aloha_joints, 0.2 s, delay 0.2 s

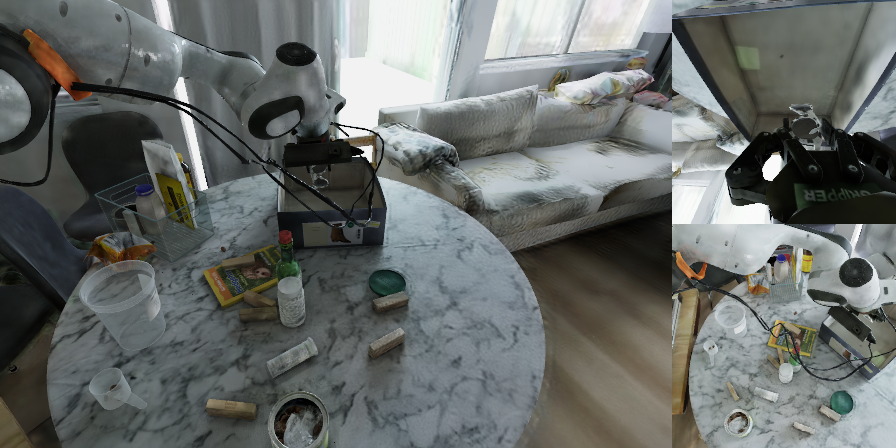R joints -3 49 -1 -68 26 142 -59, 867 -19 174, 44 22 -87, -59 81 -9, 46. Camera 222 -526 570, 67 47 -58, 58 -82 1
[-0.057, 0.847, -0.016, -1.187, 0.461, 2.475, -1.027, 0.55]

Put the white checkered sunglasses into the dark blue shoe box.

[-0.052, 0.882, -0.008, -1.196, 0.504, 2.574, -0.980, 0.07]
